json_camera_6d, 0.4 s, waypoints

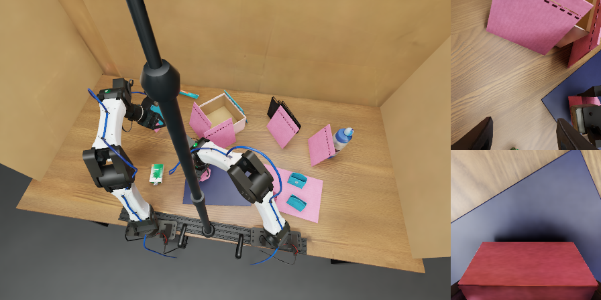R -119 95 1038, -13 41 90, 53 -74 42, 70. L -267 -113 941, 51 18 84, 75 37 -54, 47. Camera 1003, 1 -46 -89
{"right": {"position": [-0.119, 0.095, 1.038], "rotation": [-0.839, -0.530, 0.122, 0.528, -0.740, 0.416], "gripper": 0.070}, "left": {"position": [-0.267, -0.113, 0.941], "rotation": [0.411, -0.910, -0.056, 0.754, 0.374, -0.540], "gripper": 0.047}}

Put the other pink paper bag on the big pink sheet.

{"right": {"position": [-0.129, 0.067, 1.005], "rotation": [-0.826, -0.561, 0.044, 0.528, -0.746, 0.406], "gripper": 0.060}, "left": {"position": [-0.268, -0.113, 0.941], "rotation": [0.412, -0.909, -0.054, 0.754, 0.374, -0.540], "gripper": 0.046}}
